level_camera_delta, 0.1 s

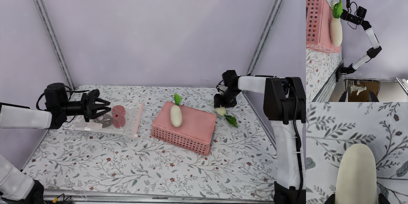R 373 634 709, -2 92 39, 100 0 4, 51. L -186 443 499, 99 6 15, 6 -100 2, 26. Camera 668, -1 64 76, 100 1 0

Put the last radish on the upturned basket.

R500502500500500500489 L500500500500500500501
